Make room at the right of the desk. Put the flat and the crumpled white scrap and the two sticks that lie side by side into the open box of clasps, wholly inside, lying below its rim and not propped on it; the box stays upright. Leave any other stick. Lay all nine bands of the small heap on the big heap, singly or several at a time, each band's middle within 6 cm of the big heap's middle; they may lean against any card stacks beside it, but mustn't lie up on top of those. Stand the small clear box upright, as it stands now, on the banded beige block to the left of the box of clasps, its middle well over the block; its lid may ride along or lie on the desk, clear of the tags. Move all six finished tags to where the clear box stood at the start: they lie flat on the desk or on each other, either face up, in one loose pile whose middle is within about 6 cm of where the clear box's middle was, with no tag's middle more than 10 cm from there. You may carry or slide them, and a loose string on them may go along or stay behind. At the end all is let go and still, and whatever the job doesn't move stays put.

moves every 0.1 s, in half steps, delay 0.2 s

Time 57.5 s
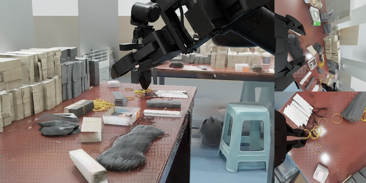C513 R508589640500600500442500581004e564473661 L489539453436556553562497578093e603520456

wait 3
R500496500500500500505
R500492500
R500482500
R500476498
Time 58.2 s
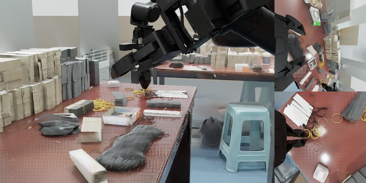C513 R508589640500600500442500581002e564473661 L489539453436556553562497578093e603520456

R496464490
R492456484
R490468488
R494486494
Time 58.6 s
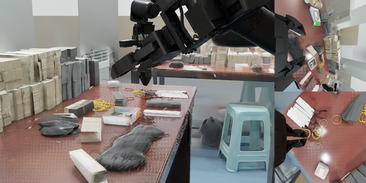C513 R508584640501600500442500581002e564471661 L489539453436556553562497578093e603520456

hold
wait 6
R489492472500500502490
R479484444498498504498
R458476405494496506499
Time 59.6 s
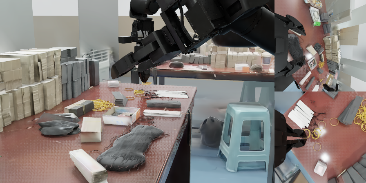C513 R506580638500600501443499582002e562470660 L489539453436556553562497578093e603520456

R450472393494498506499
R431478392494498506499
R422488400494498506499
R412496406494498508499
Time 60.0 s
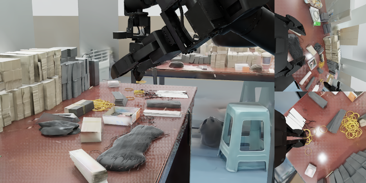C513 R498575621496600498441500581002e555471656 L489539453436556553562497578093e603520456

R408500412494498508499
R406502416494500506499
R402500416494500506499
R398498416494500508499
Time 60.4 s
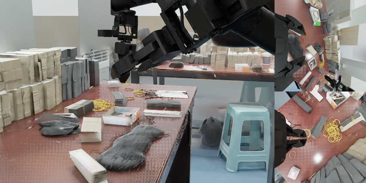C513 R479575600491599493440500580002e540474641 L489539453436556553562497578093e603520456

R402500418496498508499
R416508430498498506499
R425514438498500506499
R449530461
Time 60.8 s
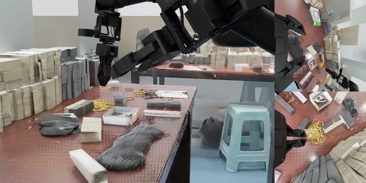C513 R461574585486598489439501579002e530474626 L489539453436556553562497578093e603520456

R469542477
R490552492500500500499
R496552496e503534472
R502534504502500500516
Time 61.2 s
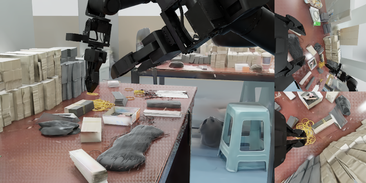C513 R451580576483598487439500579002e525477611 L489539453436556553562497578093e603520456

R504514494500500498516
R502502496500500500513
R500502500500500500505
hold
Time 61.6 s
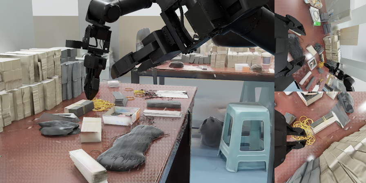C513 R451584576483598488439500579014e526480608 L489539453436556553562497578093e603520456

hold
hold
hold
hold
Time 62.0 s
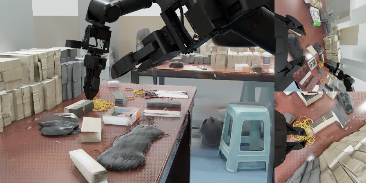C513 R451584576484598487439500579017e526480609 L489539453436556553562497578093e603520456

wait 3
R508468508
R514434516500502500500
R539438553502516498505
R570466580502526494505
R594492598502530488508
R594496594500528488506
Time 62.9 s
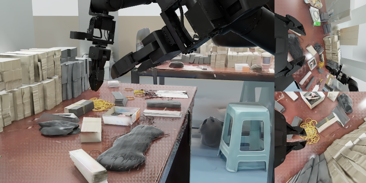C513 R458576584485598491445499584019e529477620 L489539453436556553562497578093e603520456

R592496592500526490508
R594498600502528492506
R596500598502528490509
R596500598502528490506
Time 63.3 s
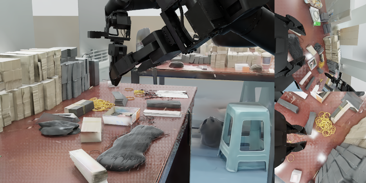C513 R479576607492600496466501594029e544482642 L489539453436556553562497578093e603520456

R590500596504530490509
R588502596504530490506
R566516569502520494505
R547530547502510496500
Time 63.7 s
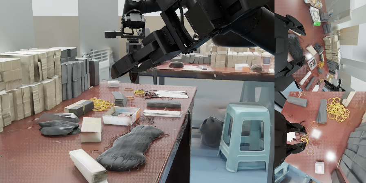C513 R498576627498600499486500599038e558482654 L489539453436556553562497578093e603520456

R524520515
R508506506
hold
hold
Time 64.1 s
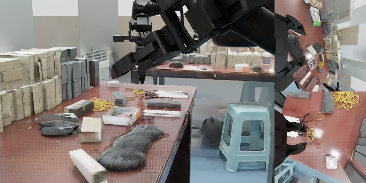C513 R504580633500600500491500600040e564482658 L489539453436556553562497578093e603520456

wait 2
R488514498
R476532499
R482536498
R492530500
R500526504
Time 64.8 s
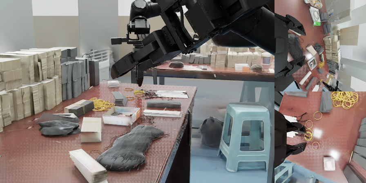C513 R500584632500600500490500600040e562484656 L489539453436556553562497578093e603520456

R502524502
R504516502500500498495
R504506500500500498495
R502502502502500500490
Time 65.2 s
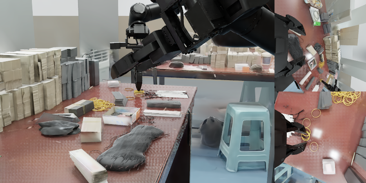C513 R500588632500600500490500600039e561486655 L489539453436556553562497578093e603520456

R500500502500500500490
R502500500500500500490
R502500504500500500490
R500500502500500500490
